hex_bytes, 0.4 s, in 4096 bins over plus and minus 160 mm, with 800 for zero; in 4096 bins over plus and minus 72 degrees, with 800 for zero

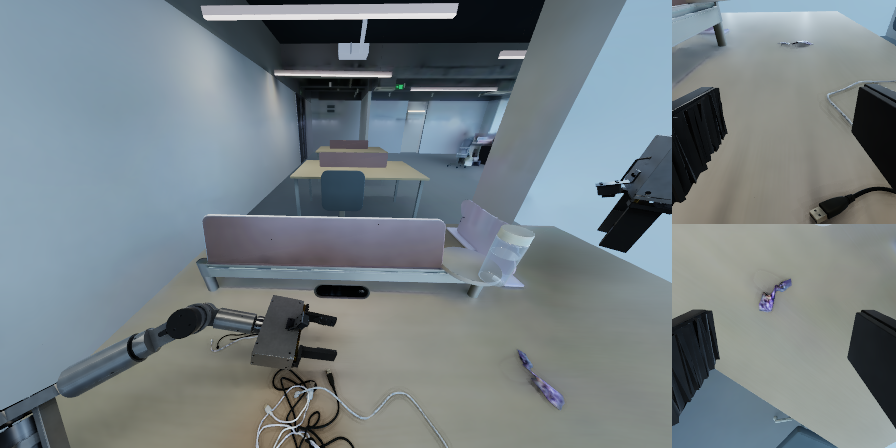R 512 175 295, 0 100 0, 76 0 65, 72. L -11 457 275, 96 26 0, 0 -1 -100, 72. Base. Head 0 28. Camera 572, 0 47 88, 100 -1 0

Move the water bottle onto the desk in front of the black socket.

8008008008008008000088008008008008008000258EE861801800800
